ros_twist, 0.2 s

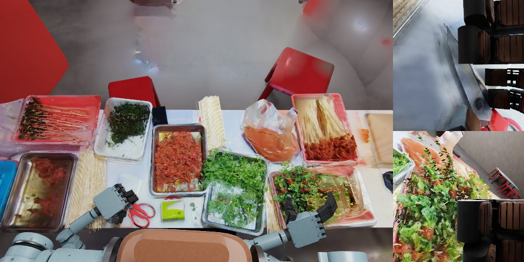R 273 -416 229, 78 -1 -63, -2 100 -3, 124, tips -77 -50 122, -115 -189 105, -91 -202 100, -14 -82 62, 6 -92 53. L 271 283 6, 12 -7 -99, 87 -48 14, 24, tips -71 82 101, -73 117 109, -48 123 106, -12 82 60, 8 92 53. Camera 16 -19 1273, 45 1 -89, 5 -100 1

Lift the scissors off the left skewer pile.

right_twist: {linear: {x: 0.000, y: 0.000, z: 0.000}, angular: {x: 0.00, y: 0.00, z: 0.00}}
right_gripper: {position: 0.126}
right_thumb: {thumb_x: 0.000, thumb_y: 0.000, thumb_z: 0.000}
right_index: {index_x: 0.000, index_y: 0.000, index_z: 0.000}
right_middle: {middle_x: 0.000, middle_y: 0.000, middle_z: 0.000}
right_ring: {ring_x: 0.000, ring_y: 0.000, ring_z: 0.000}
right_little: {little_x: 0.000, little_y: 0.000, little_z: 0.000}
left_twist: {linear: {x: 0.004, y: 0.001, z: -0.001}, angular: {x: 0.00, y: 0.00, z: 0.00}}
left_gripper: {position: 0.023}
left_thumb: {thumb_x: 0.000, thumb_y: 0.000, thumb_z: 0.000}
left_index: {index_x: 0.000, index_y: 0.000, index_z: 0.000}
left_middle: {middle_x: 0.000, middle_y: 0.000, middle_z: 0.000}
left_ring: {ring_x: 0.000, ring_y: 0.000, ring_z: 0.000}
left_little: {little_x: 0.000, little_y: 0.000, little_z: 0.000}
